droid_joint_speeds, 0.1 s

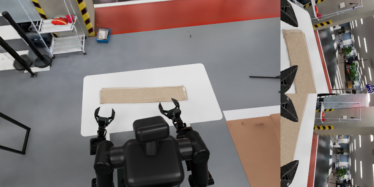R joints 30 -8 1 -126 -5 7 8, 443 -183 162, 96 23 -12, 24 -97 2, 94. L joints 28 10 11 -118 1 3 -14, 452 285 122, 97 -14 -18, -17 -97 -19, 94. Camera -124 46 1348, 47 -3 -88, -11 -99 -2

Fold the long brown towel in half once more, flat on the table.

[-0.18, -0.51, -0.05, -0.25, -0.02, 0.77, 0.11, 0.12, -0.11, 0.49, -0.13, -0.20, -0.22, 0.57, -0.15, 0.13]
